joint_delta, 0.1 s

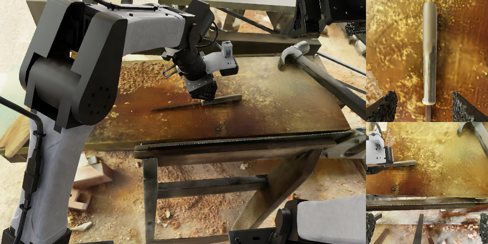R joints -13 77 99 -85 -6 -13, 272 -261 321, 47 1 -88, 2 -100 0, 94. L joints -35 129 101 -42 18 45, 389 -117 53, 8 -44 -89, -99 -11 -4, 51. Camera -68 3 569, 57 -7 -82, -8 -100 3

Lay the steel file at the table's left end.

L486550544480496491499
